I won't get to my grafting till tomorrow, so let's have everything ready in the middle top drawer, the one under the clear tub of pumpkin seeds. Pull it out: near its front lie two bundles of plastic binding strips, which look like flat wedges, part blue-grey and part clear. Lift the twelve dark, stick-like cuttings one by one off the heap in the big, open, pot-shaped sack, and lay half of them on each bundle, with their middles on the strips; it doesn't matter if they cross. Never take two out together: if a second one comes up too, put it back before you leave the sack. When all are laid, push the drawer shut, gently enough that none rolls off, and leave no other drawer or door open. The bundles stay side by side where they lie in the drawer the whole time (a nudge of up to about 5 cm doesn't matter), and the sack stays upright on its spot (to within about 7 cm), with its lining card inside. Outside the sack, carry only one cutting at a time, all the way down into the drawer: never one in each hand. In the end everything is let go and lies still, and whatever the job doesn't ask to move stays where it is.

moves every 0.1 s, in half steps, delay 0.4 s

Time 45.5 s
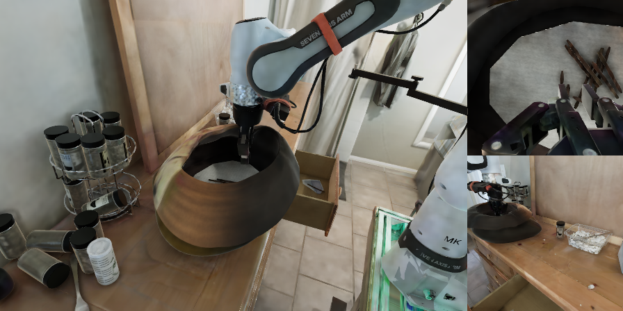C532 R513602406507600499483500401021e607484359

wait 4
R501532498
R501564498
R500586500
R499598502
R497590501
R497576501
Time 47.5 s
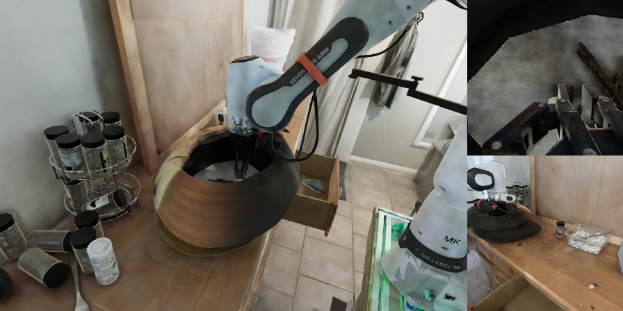C532 R513623406508600497484498401021e599488371

R504514501502502501478
R504514501502502501478
R504514500502502501482
R506514496500500500492
R506512496
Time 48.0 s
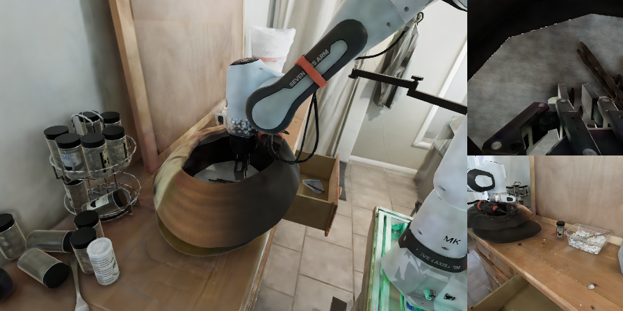C532 R513624406507600498483499401019e598488372

R507512494
R507512494
R506512496
R507512494
R507512494
R506512496
R506496496
R507478494
R507460494
R507442494
R503410497
R503382499
R494360504
R487352510
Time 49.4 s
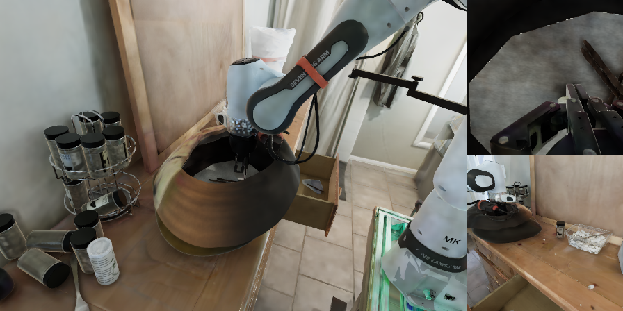C532 R512623407506600499482500402004e599488371

R486374508496496499496
R487400506494496498496
R494436498493494497496
R501460492493494497496
R505474487493494497496
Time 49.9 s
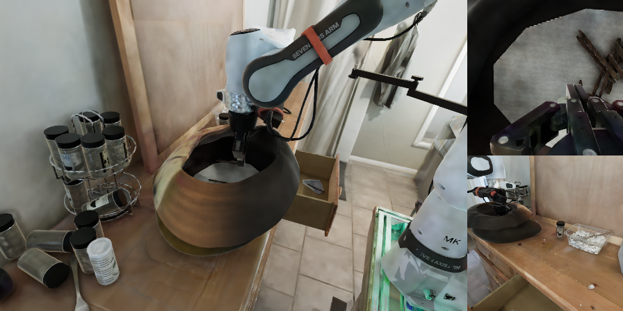C532 R510606410506600501481502402004e603485365

R506478485492494499496
R504478484492494499496
R504478484492494499496
R504480489494496498496
R503482493
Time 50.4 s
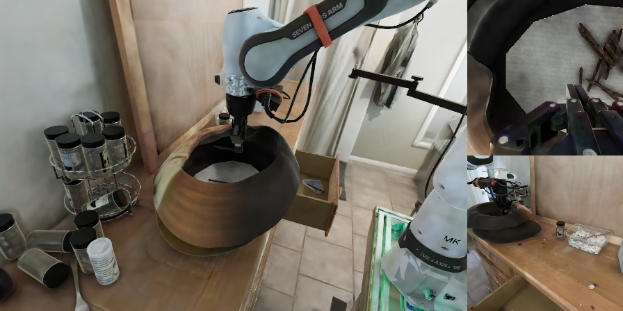C532 R509598412506600501480503402004e605485363

R503490497
R503496499
hold
hold
hold
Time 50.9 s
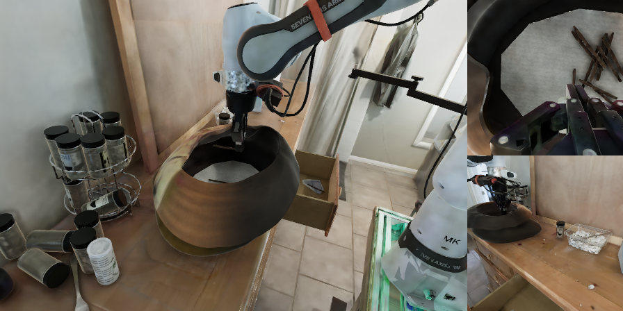C532 R509596411507600498483499402004e605485362

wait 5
R504476501
R505450504
R521406523
R534368539
R568378574498508506496
R594404601493516508496
R618452621490522509496
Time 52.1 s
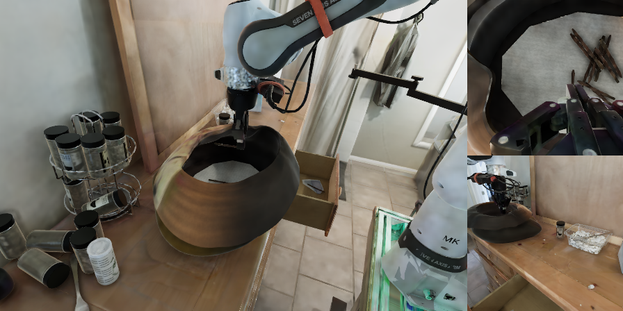C532 R510593411508600497483499402004e606484361

R628490629488522508496
R629518627488522508496
R629532621488522508496
R627544609488522508496
R626556602488524508496
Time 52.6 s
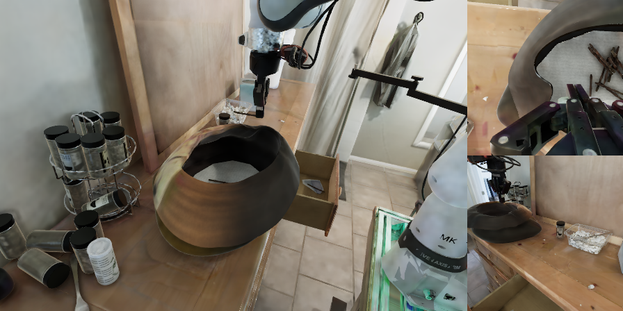C532 R524576426505600495475496403004e613483355

R623580586489524506496
R621600575491526507496
R613624550492526503496
R609640529495524502496
R597652505496524500496
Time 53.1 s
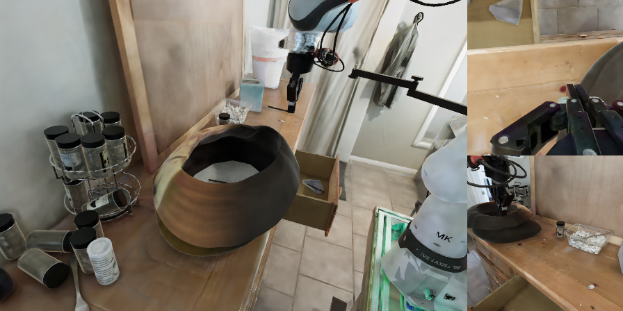C532 R552581448500599485461486409004e616483359

R590660490496522499496
R577666483496522499496
R569672482496522499496
R556678487498518499496
R548684493500512500496
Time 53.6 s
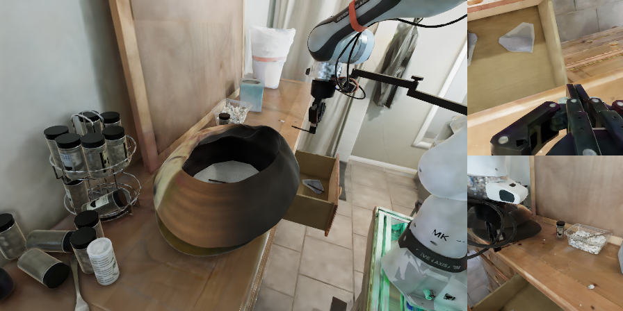C532 R575604454496598479446480418004e617484368

R535690499502506501496
R525696503
R513700510
R508702514
R504686519
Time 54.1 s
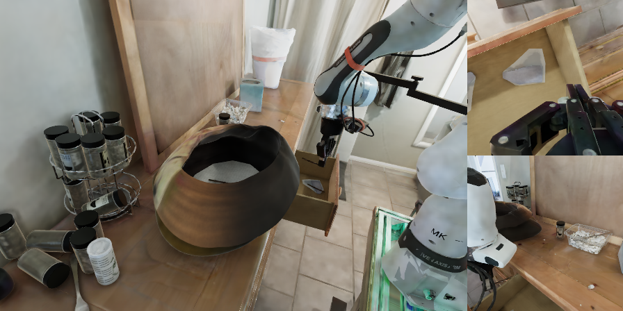C532 R587635449495597476437478425004e616488382

R502672522
R501640526
R501612526
R503584527
R503562525
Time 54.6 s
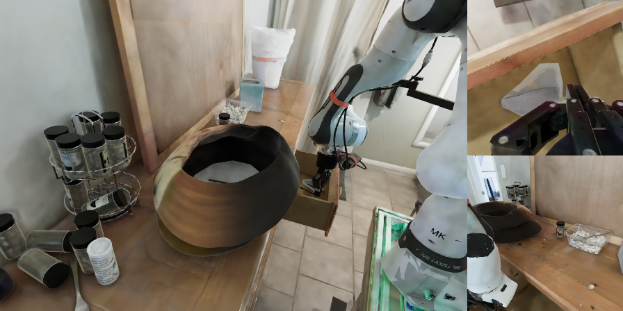C532 R590667446494597475436477426004e612502406

R504542523
R505526519
R506518517
R509514516
R509514514
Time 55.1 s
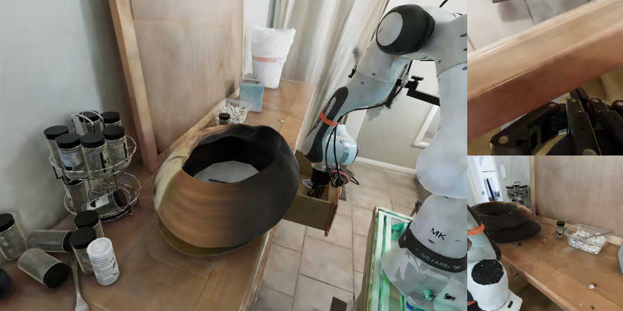C532 R589684447494597475436476427004e610516418

R508514514
R506512511
R504510506
R501506503
hold
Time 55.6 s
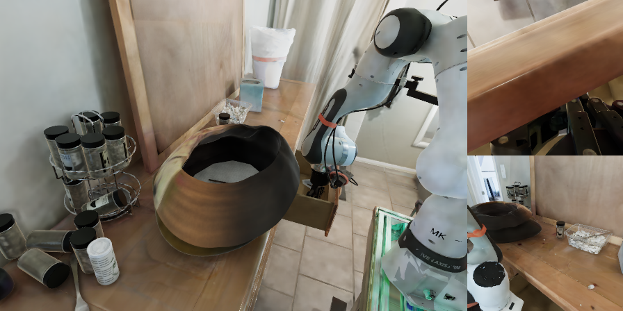C532 R589685448493597476436477426004e610517420

hold
hold
hold
hold
hold
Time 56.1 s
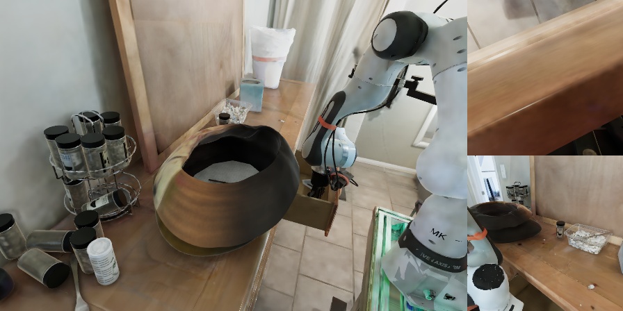C532 R590687449494597477437478426004e610519420

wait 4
R498498499500500500514
R498498499500500500508
R498498499500500500507
hold
hold
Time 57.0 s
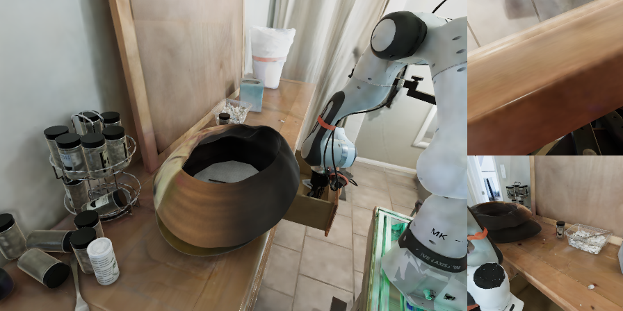C532 R590687450494597477437479425004e609519420

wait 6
R500472500
R500448500
R501400496
R502358490
R502324484
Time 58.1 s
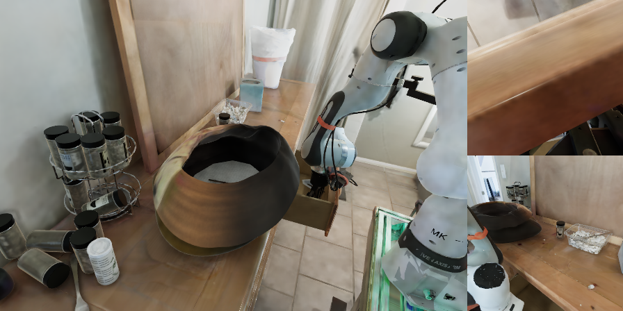C532 R590687450494597477437479425011e609518419

R503302480
R504294478494504498500
R502296477495504496500
R495302481
R486308486
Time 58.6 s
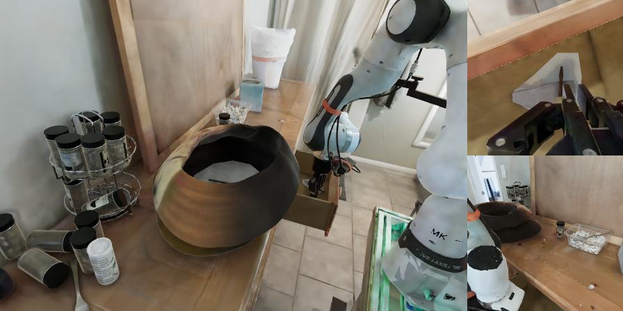C532 R589669453494597479438479424011e611506409

R472318494498496493500
R460324504499492491500
R438336517500486489500
R422346525499484487500
R405360530499482485500
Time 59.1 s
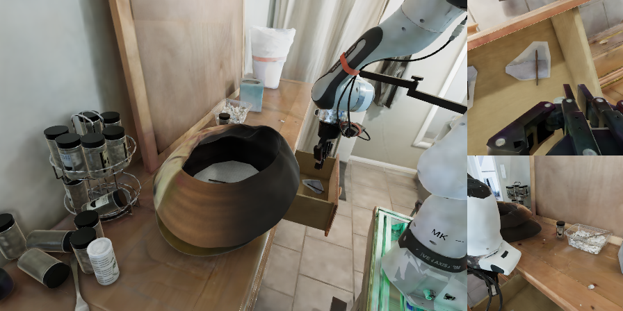C532 R585633452493597478437478425011e615488383

R395372532498480484500
R384386517498480482500
R376396505498480482500
R368416481502480490500
R364430462508480497500
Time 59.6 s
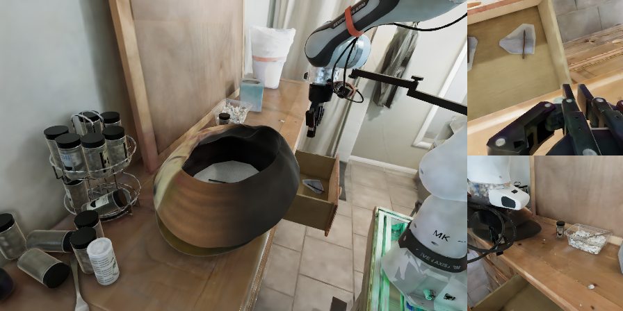C532 R570602455499598480445482418011e616484369

R370450437510480502500
R375462417511482504500
R383472399512484507500
R384478391513486510500
R386486385515486512500
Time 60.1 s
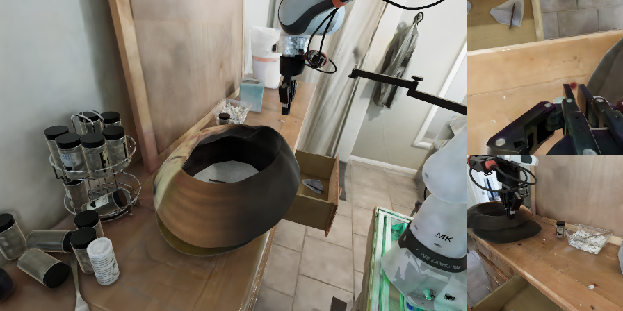C532 R543583450504599485458488410011e612484367

R389492382516486513500
R390512385516486513500
R393532388518484515500
R416576412511490511500
R438612438506496507500
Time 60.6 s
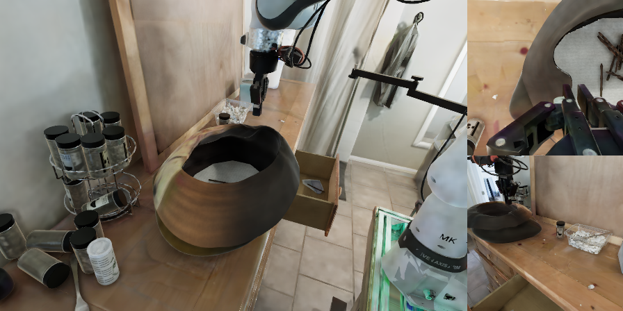C532 R518577429500600493471493404011e610484360

R466626472
R477628498
R483602511
R485576511
R485544511
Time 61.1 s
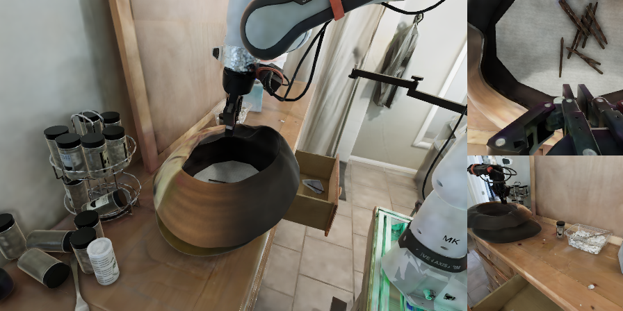C532 R500585407493600500481499402011e609484356

R487522510
R490510509
R492506510
R492506510
R493506508
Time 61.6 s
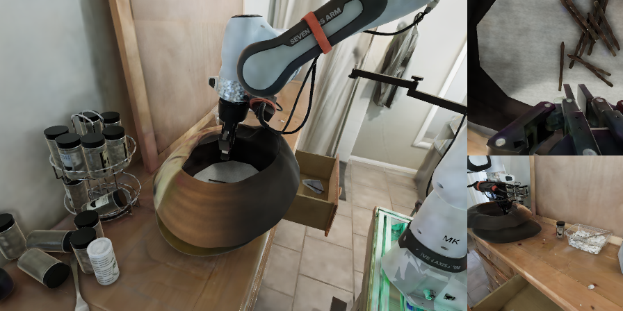C532 R499601407493600499481498402011e604485363

R493506506
R496504505
R496502505
R497500503
R499498504
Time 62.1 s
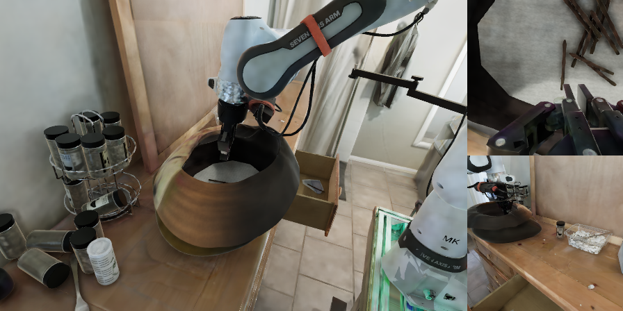C532 R498602407493600501480499402011e603485363

hold
hold
hold
hold
hold
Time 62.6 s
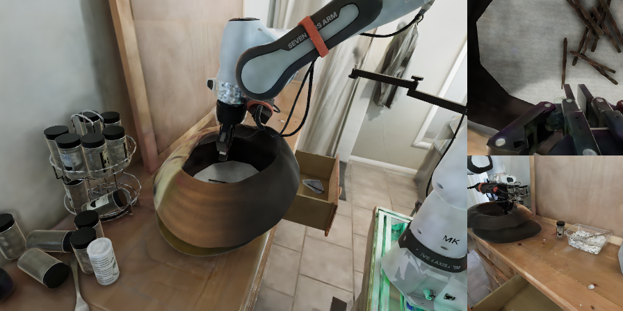C532 R498602408493600501480499402011e603486365

R503532499
R503566499
R503588499
R501598496
R501588496
R501572498
